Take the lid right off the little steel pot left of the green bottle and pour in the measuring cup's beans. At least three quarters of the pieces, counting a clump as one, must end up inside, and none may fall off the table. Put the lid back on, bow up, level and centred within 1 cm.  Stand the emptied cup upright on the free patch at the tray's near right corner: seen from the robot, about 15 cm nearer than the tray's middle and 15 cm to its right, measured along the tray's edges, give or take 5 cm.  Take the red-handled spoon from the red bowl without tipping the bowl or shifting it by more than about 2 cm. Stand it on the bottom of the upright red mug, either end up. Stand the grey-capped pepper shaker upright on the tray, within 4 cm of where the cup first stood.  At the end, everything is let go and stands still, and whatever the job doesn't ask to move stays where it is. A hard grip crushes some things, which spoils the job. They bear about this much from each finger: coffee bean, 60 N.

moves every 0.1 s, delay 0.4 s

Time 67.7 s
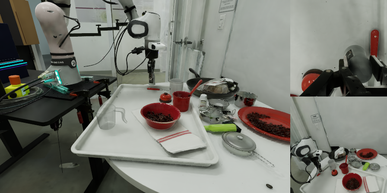C524 R506568459499600500523500597034e431418459

R477511493501497499490
R484514498501497500490
R488515500
R490515500
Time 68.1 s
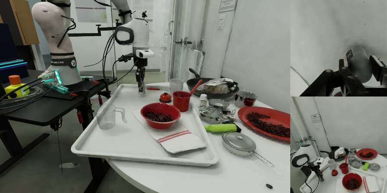C524 R492576444499600500523500597034e431417453

R492509500
R495504499
R496500499
R495499499
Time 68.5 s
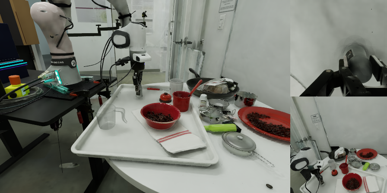C524 R488580443500600501523499597034e433419452

R495499499
R495499499
R495499499
R495499499
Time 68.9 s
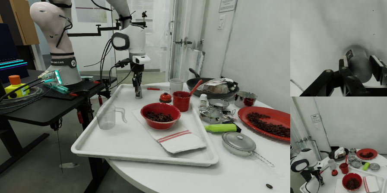C524 R488582443500600501523499597034e435420451

R495499500
R495499500
R495499500
R495499500
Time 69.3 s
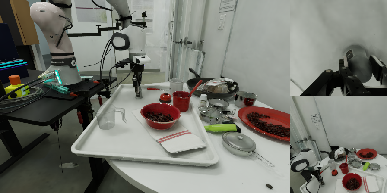C524 R488582443500600501521499598034e435420451

R495499500
R495499500500500500530
R495499500500500500530
R495499500500500500530
R495499499500500501523
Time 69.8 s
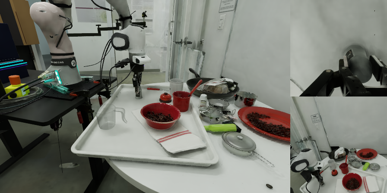C524 R488582443500600501520499598034e435420451

R497491500500500500515
R499483500500500500507
R500464500
R500446500
